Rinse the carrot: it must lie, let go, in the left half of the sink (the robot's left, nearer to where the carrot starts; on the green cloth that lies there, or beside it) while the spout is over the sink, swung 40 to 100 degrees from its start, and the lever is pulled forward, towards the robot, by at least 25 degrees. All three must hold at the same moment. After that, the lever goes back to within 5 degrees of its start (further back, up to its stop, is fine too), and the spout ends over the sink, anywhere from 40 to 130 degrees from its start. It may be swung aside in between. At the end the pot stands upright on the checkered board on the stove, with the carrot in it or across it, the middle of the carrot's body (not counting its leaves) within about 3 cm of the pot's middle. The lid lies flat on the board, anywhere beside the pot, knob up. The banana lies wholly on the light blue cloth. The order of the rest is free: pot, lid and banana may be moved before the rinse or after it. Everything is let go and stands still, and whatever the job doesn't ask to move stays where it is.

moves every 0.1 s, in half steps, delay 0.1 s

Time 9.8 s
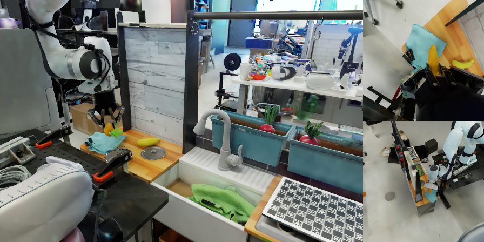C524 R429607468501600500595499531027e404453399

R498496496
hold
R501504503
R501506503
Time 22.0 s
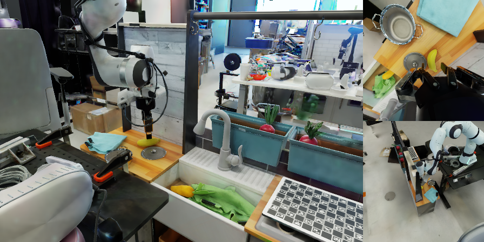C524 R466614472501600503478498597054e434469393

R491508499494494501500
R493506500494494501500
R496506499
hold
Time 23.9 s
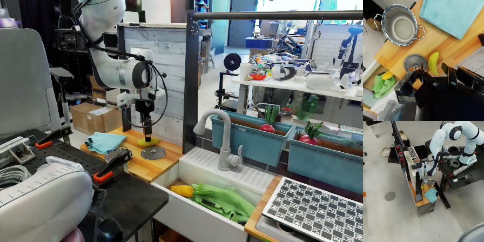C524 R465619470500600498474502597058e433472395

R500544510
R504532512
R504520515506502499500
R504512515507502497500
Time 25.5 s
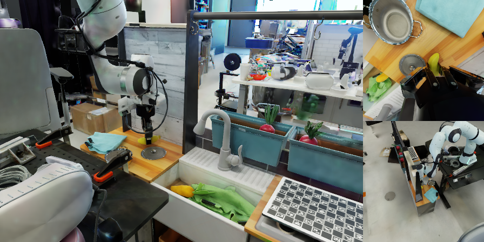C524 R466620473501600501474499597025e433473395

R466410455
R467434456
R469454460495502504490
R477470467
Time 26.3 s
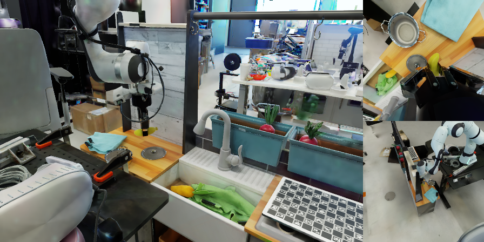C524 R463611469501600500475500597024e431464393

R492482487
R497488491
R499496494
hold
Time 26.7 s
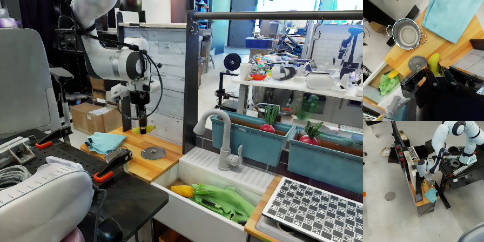C524 R462608468501600500475500597024e431461391

R500506500
R502506501
R502504504
R502504504
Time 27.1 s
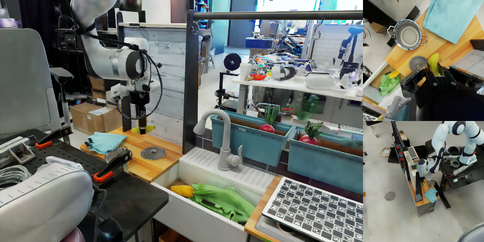C524 R461608467500600500475500597024e431460391

R504504505
R504504505
R504504505
R504504505
R504504505
R502504504
R502506504
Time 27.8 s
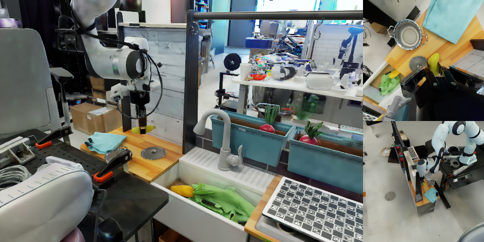C524 R461608467500600499475501597024e431460391

R488506504500492500490
R473506504500486500490
R449502504500472500490
R430500503501460498490
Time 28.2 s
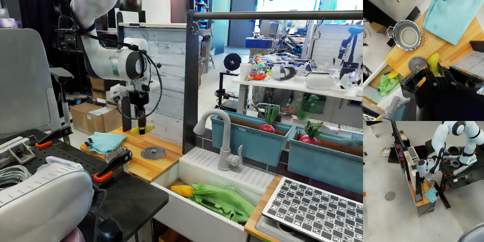C524 R459609468500600499472501596024e431461392

R412498501501450498490
R402496498501444498490
R400492497503442499490
R401488495506442499490
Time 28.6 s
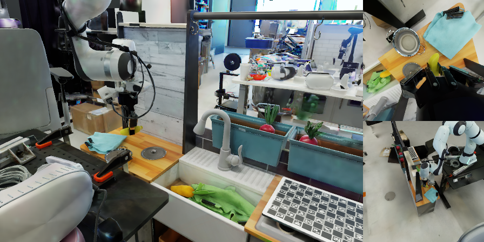C524 R445610470499600498450502586024e428461393

R407486494506442499490
R414484492506440499490
R419490491504446498490
R424496491504452498490
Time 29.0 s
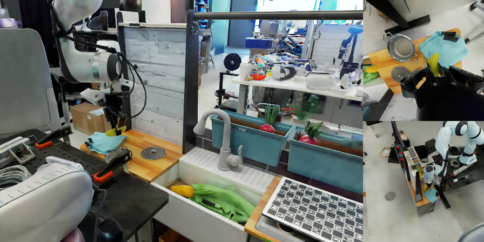C524 R433611471499600498431501572024e426461395

R445514492504466498490
R467526492506478499490
R485534494506486499490
R498536496506490499490
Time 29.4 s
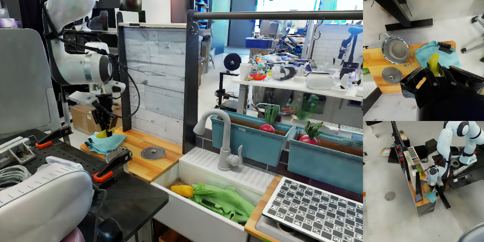C524 R425613470499600497421501561024e423461396

R504534498507492497490
R505530503507494497490
R504526508507494497490
R503524509507494497490
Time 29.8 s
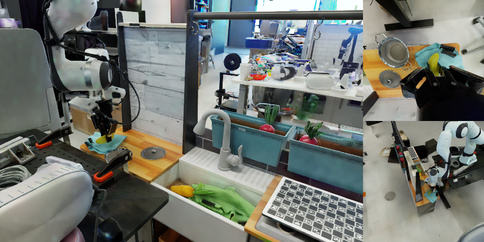C524 R424618468499600497420501560024e423464397

R502518511507494497490
R502516511507494497490
R503514509507494497490
R503508509507494497490
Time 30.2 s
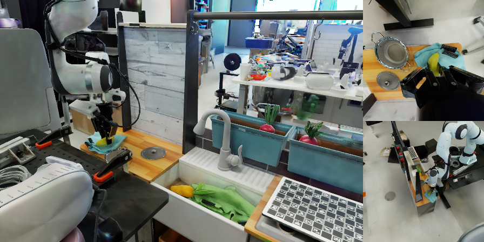C524 R424621469499600497420501560024e424466398

R504504508507494497490
R504500508507494497490
R503500507507494497490
R503498507507494497490
R503498507507494497490
R503498507507496497525
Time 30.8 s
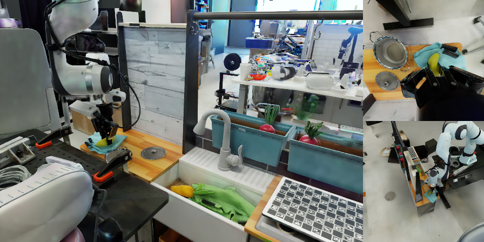C524 R425621469499600498420500560024e423467399

R501498503504496498525
R498498499501496498525
R498498496500498500517
R499498494500500500507
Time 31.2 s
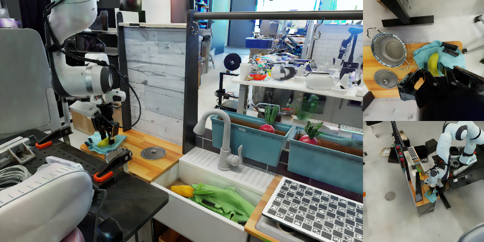C524 R425621470500600500419500559046e422467399

R499496494
R501496496
R499496497
R499494497
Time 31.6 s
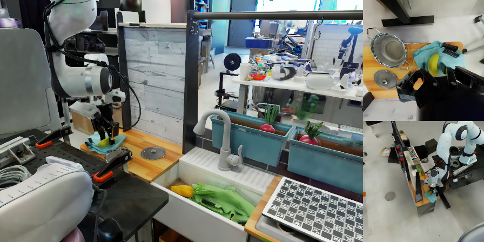C524 R425622470500600500419500558049e422467399

R499494497
R499494497
R501494498
R500494500
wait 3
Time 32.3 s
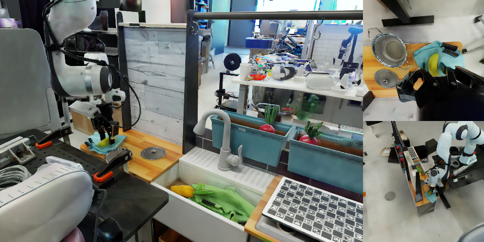C524 R425621470501600500419500558049e422465399

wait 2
R501482496
R503462495
R518436474499504502500
R530416453499508502500
R544424428499512502494
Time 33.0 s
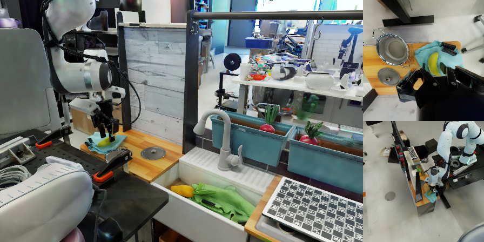C524 R427615469501600501420500560049e423461396

R550440413498514503494
R549458407498514503500
R547474411501514503500
R546482415502514504500
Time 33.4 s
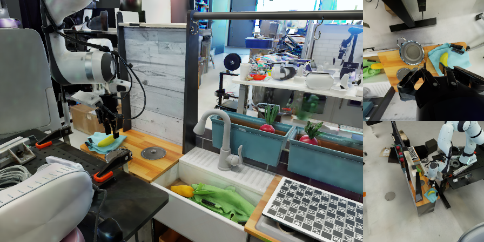C524 R436608456501600499425502566043e425452389

R548486419503514502500
R550488420503514502493
R550488423503514502493
R546488432503514502495
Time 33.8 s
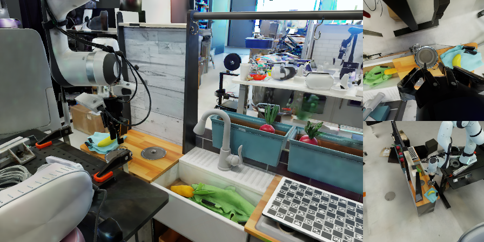C524 R443607443501600499431501572036e428448384

R535488449504510501500e508480474
R528500463503506499500e506492487
R520510475
R514518483
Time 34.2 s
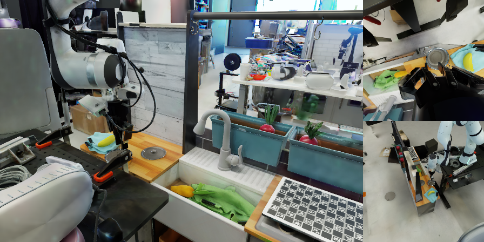C524 R449607435501600499435501576036e430446380

R512522489
R511522495503498502500
R508526503
R504530508
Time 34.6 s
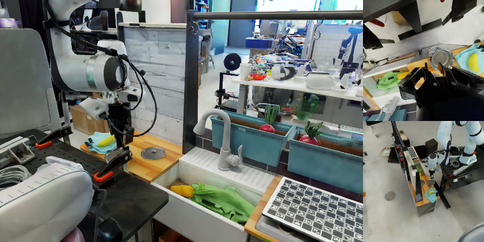C524 R450608432501600498436502577036e431446380

R504534512
R504536512
R506538516
R508532517504496501500
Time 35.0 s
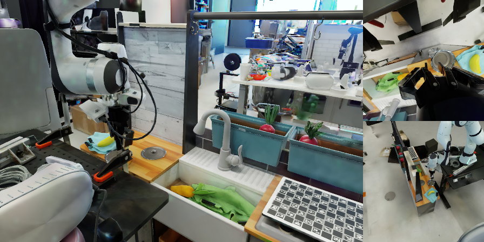C524 R449610431500600498437501577036e431447381

R508528520503496499500
R508524520503494499500
R508520520503494499500
R508520520503494499500
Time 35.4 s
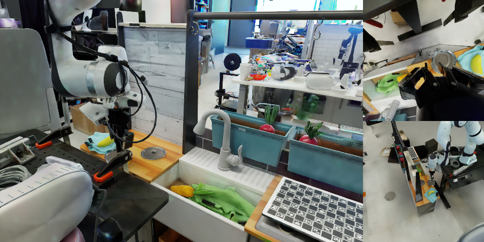C524 R450611431500600499437501577036e432448381

R508520520503494499500
R506518519
R504516512
R503510507
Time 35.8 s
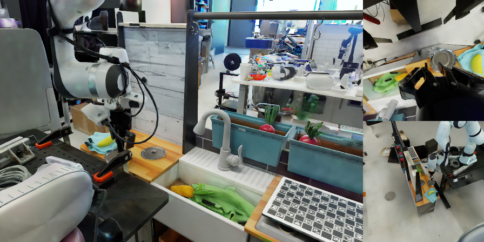C524 R450613433500600500435500576036e433450382

R502504501
hold
R501494498
R499494497
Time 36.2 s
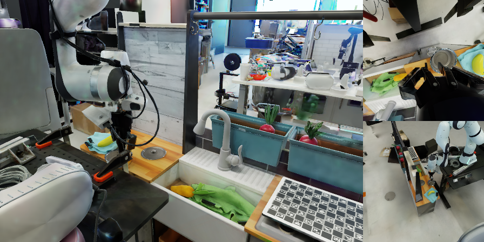C524 R451614433500600500435500576036e433452383

R499494497
R499494497
R499494497
R499494497
R499494497
R499494497
R499510497
R498524496
R498538496
R495552497
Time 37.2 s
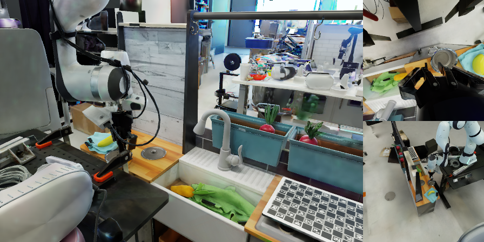C524 R451615433500600500434500575036e433452383

R493558500
R495560504
R499548509
R499536512
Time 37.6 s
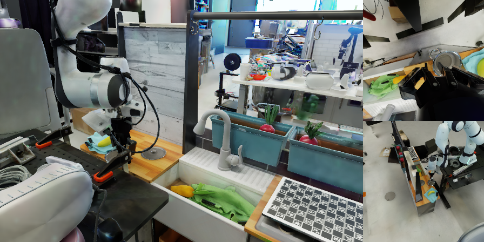C524 R450619431500600500434500575036e434455385

R499524512
R500520510
R499516509501504498464
R500516507500504500464
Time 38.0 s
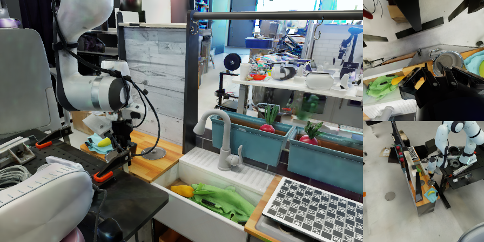C524 R451621432500600500434500575033e434457387

R498516506500504500467
R499514504500502500477
R501506503500502500487
R500494500500500500492
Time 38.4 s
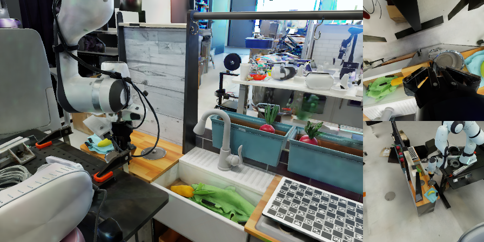C524 R450622433500600500435500576008e434458387

R500476500500500500492
R500458500500500500492
R500432500
R499406497
R495402489
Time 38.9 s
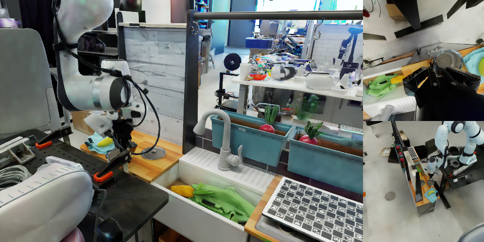C524 R451620435501600501435500576008e433456386

R492404480
R492424473495500504493
R489446470495500504493
R489464470495500504493
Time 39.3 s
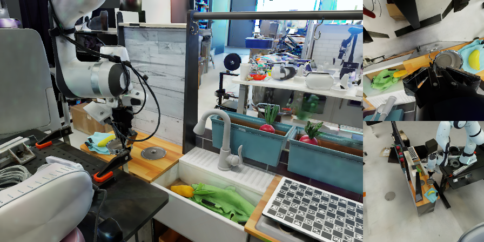C524 R452610436502600503435499576008e432450382

R488474472495498504493
R488476475495498504493
R491476477495498504493
R494476481
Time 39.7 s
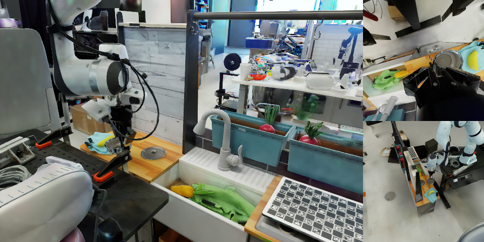C524 R451609434501600501435499576008e432447381

R497480486
R498488492
R499496497
hold
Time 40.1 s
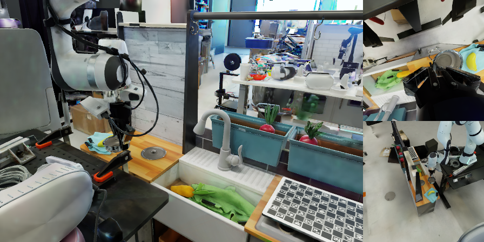C524 R451606432500600500435500576008e432445379

R499506504
R499506504
R502506504
R502506504
R502506504
R502506504
R502506504
R502506504
R522504493500508500493
R541502482500514500493
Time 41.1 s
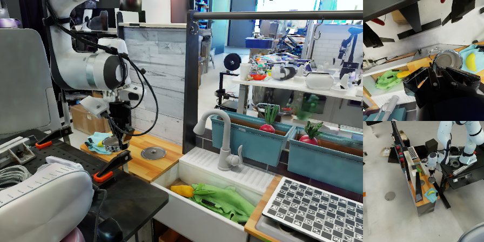C524 R450606432500600500435500576008e432445378

R566500470500520500493
R585498461500526500493
R590496457500526500493
R590496457500526500493
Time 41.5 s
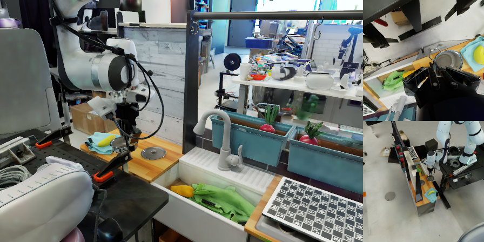C524 R461606427500600500445500583008e435445375

R587494458500526500493
R586494459500528500493
R564496471500522500493
R565496472500522500493
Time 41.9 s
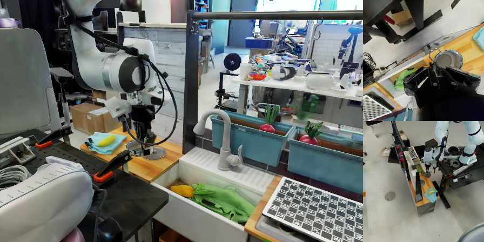C524 R474605420500600500457500590008e439445369

R568498469500522500493
R578496464500526500493
R566498470500520500493
R570498468500522500493
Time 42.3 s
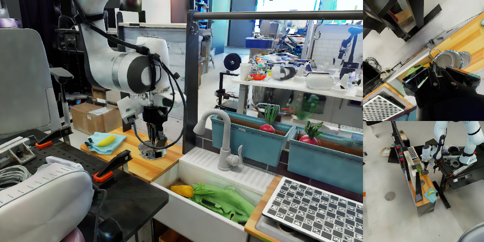C524 R484603415501600500468500595008e442445366

R573500468500524500493
R581498466500526500493
R568500471500522500493
R572500469500522500493
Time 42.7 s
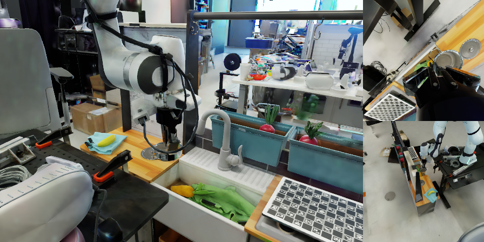C524 R493603410501600500478500598008e445446362

R574500466499524502493
R584500463499526502493
R571500471500522500493
R575500469500522500493e517520492
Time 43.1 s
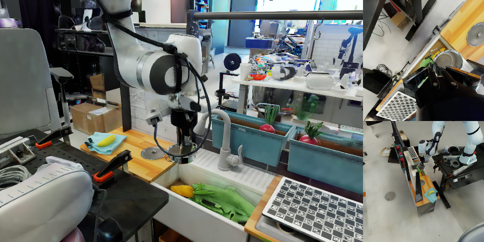C524 R505601404500600500491500600008e448448359

R576502467500524500493
R585500461500526500493
R573502468498520499493
R578502464498522499493
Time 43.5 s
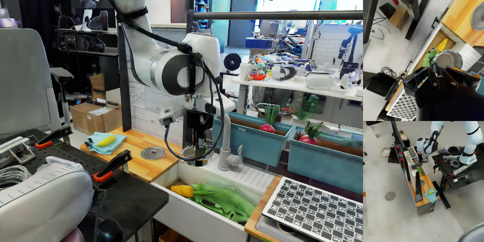C524 R515601399500600501504499600008e450450357

R580502461497524501493
R589502459499528502493
R576502467500524500493
R580502465498524499493
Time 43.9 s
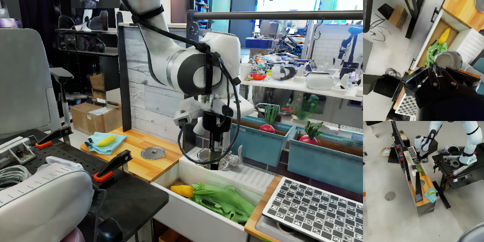C524 R526600393500600501514499599008e453452355

R581504463498526499493
R589502459498530499493
R576504467498526499493
R578504464497528501493
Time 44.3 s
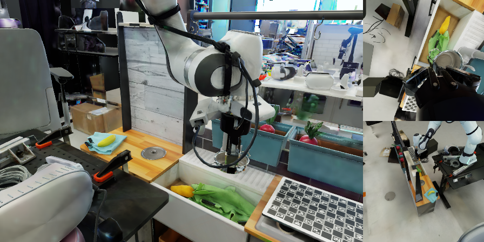C524 R535599389500600501523499597008e455455353

R582504462497530501493
R592502458497534501493
R580504465498528499493
R583504464497528498493
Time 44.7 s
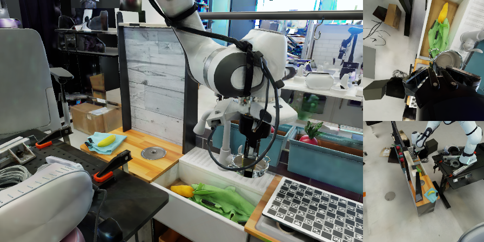C524 R547598382500600501536499593008e459460351

R585506461497530498493e524558504
R593504457496534499493
R580504465496528499493
R583510464496528499493
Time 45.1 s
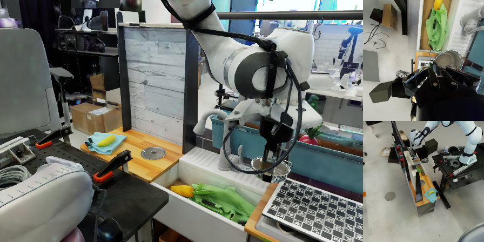C524 R557597376500600501547499588008e462467350

R586518467496530499493
R583522464497530498493
R568540471497524498493
R548554480497516498493
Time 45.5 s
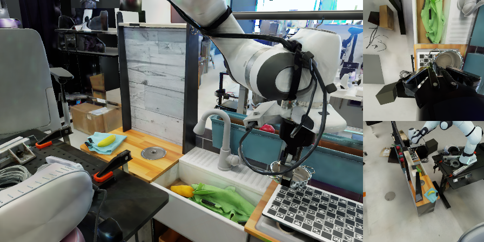C524 R565598373499600501556499583008e464474349

R531560490497512498493
R523552494497508498493
R518542495497508498493
R518532495497508498493
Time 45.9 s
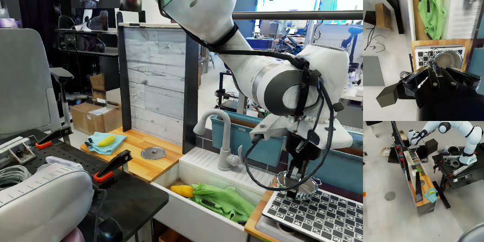C524 R568605371499600501558499581008e466483348

R516524494497508498493
R515522493497506498493
R512520493496506499493
R510518492496506499493
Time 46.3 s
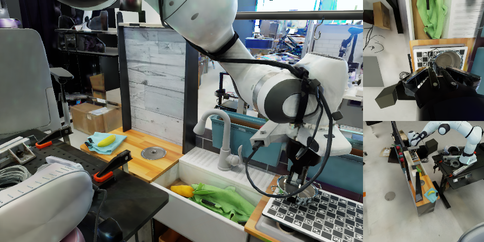C524 R569609372500600502558499581008e467487349

R510516492496506499493
R508510491497506498493
R508506491497506498493
R508502491497506498493
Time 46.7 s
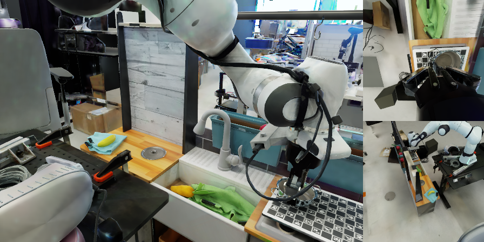C524 R569610372499600501558499581008e467489349

R508500491497506498493
R508500491497506498493
R507500493496506499493
R505502493
